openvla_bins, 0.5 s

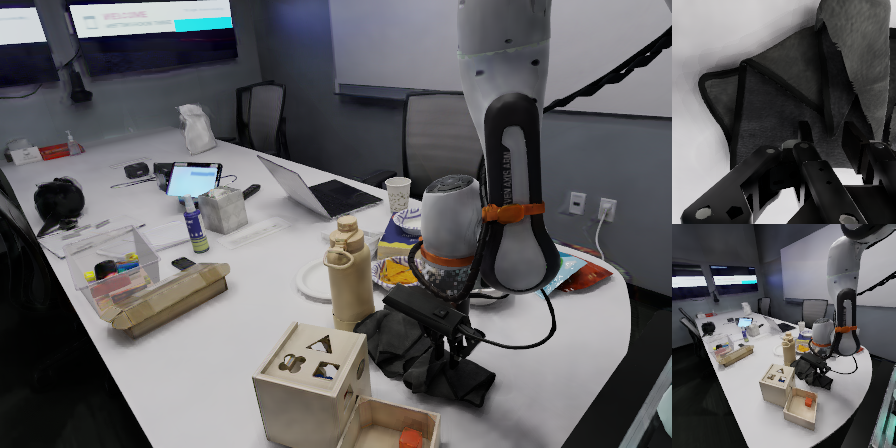R 205 248 772, 10 90 42, -65 -26 71, 29. Camera 604, -10 -90 -42

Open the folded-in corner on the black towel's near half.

128 128 128 128 128 128 0
